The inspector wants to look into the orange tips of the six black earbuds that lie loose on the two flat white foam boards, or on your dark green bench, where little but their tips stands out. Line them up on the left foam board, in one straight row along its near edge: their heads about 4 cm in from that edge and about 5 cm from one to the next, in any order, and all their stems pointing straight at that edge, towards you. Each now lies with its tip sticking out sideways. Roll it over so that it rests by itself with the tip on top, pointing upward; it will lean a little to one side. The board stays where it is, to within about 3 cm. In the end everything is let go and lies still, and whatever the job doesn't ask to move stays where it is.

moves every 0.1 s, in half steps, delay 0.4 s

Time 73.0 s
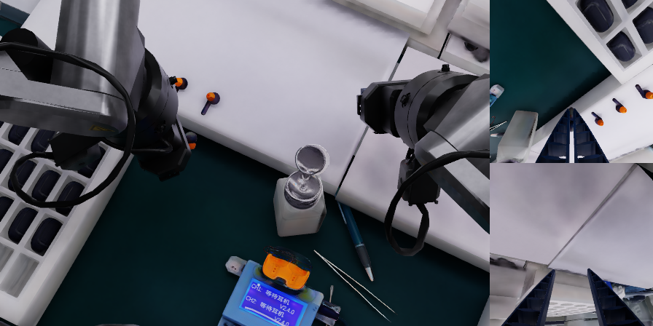C571 R546690340492585552401497490044e575603247 L483694331513598512473492596004e414599309

L534534561504518498497
L527546542504512498497
L510542517
L503530501
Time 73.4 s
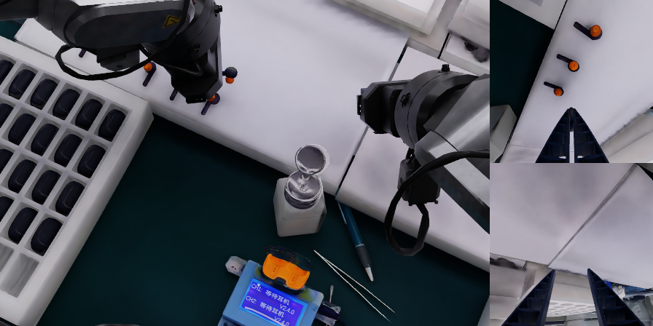C571 R546690340492585552401497490044e575603247 L494695352517598513499487599004e426604310

L499520498
L499514498
L498508501500500500514
L497504499500500500513
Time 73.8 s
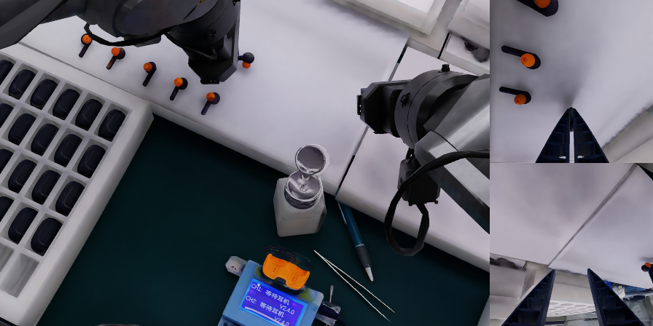C571 R546690340492585552401497490044e575603247 L498702358519597514504485599004e435609310

L499504498498500501509
hold
hold
hold
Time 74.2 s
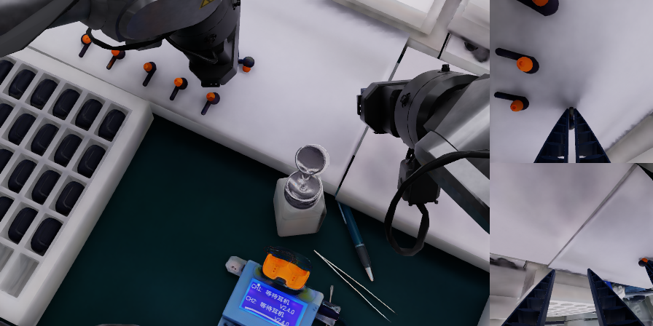C571 R546690340492585552401497490044e575603247 L498703358519597514504485599015e435610309

hold
hold
hold
hold
